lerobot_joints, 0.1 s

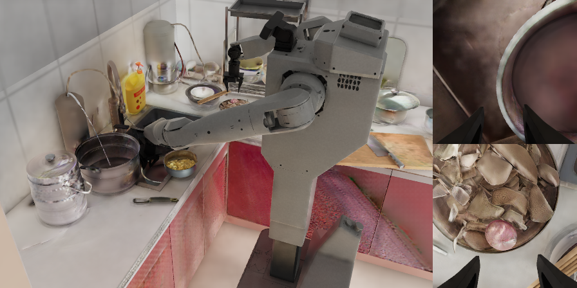R joints -77 -86 94 102 -1 -2 72, 469 -490 352, -2 10 -99, 97 24 1, 55. L joints 70 13 -105 -52 101 54 -26, 714 34 143, 20 9 -97, -51 -84 -19, 37. Camera -241 1476 1434, 31 -76 -56, -93 -38 0
{"right_j1.pos": -76.7, "right_j2.pos": -85.5, "right_j3.pos": 94.3, "right_j4.pos": 101.9, "right_j5.pos": -1.4, "right_j6.pos": -2.0, "right_j7.pos": 72.1, "right_grip.pos": 61, "left_j1.pos": 69.6, "left_j2.pos": 12.8, "left_j3.pos": -105.2, "left_j4.pos": -51.6, "left_j5.pos": 101.5, "left_j6.pos": 54.1, "left_j7.pos": -25.6, "left_grip.pos": 41}

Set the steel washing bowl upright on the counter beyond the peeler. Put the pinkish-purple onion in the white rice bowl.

{"right_j1.pos": -76.7, "right_j2.pos": -86.1, "right_j3.pos": 94.4, "right_j4.pos": 102.1, "right_j5.pos": 0.6, "right_j6.pos": -0.8, "right_j7.pos": 72.6, "right_grip.pos": 61, "left_j1.pos": 69.6, "left_j2.pos": 11.2, "left_j3.pos": -107.0, "left_j4.pos": -47.9, "left_j5.pos": 100.9, "left_j6.pos": 54.3, "left_j7.pos": -23.1, "left_grip.pos": 42}
